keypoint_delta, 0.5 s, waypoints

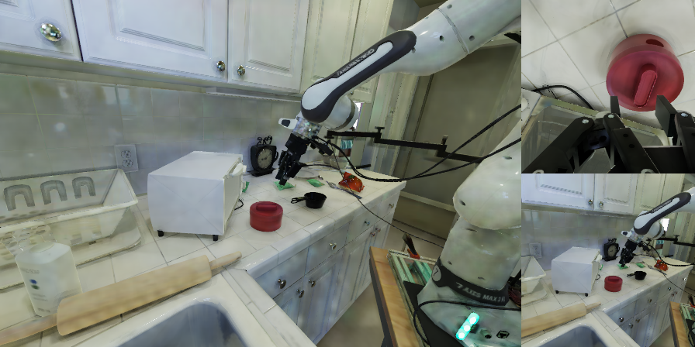R 86 237 681, -33 94 3, 23 11 -97, 40. Camera 399, 2 31 95, 100 -6 0

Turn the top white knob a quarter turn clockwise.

R504530569426457477386420476
